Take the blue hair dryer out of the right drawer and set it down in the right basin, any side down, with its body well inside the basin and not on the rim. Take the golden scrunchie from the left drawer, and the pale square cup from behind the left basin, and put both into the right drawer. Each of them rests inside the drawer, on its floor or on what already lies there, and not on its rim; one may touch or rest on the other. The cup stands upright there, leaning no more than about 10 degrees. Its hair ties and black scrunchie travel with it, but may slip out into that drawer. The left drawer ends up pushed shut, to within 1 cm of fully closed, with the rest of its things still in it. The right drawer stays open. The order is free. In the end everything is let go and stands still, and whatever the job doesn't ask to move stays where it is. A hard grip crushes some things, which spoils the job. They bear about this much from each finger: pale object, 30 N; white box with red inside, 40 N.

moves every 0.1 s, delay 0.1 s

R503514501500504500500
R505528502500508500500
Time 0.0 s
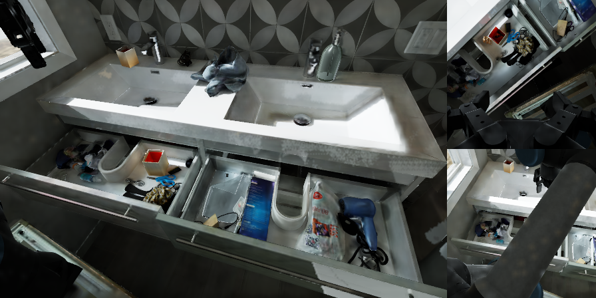C545 R405542362501600499552498415085

R510556504500515501500
R514580505500521501500
R518599506500526502500
R519611506501529502500
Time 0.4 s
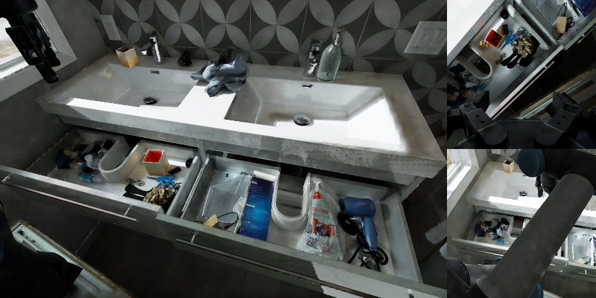C545 R407552363501600499543499410085

R520618506501531502500
R520622506501532502500
R520624506500533502500
R520625506500533502500
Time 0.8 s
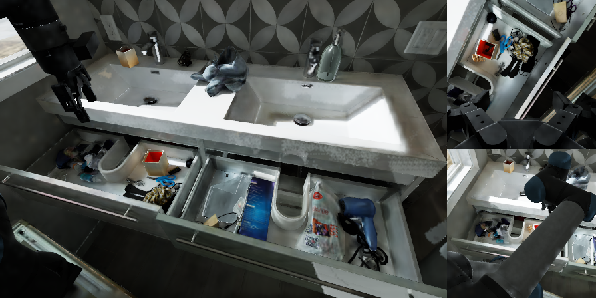C545 R413579365500600500520500402085

R519625505500531502500
R518625505500530502500
R515626503500526502500
R512626502500523502500
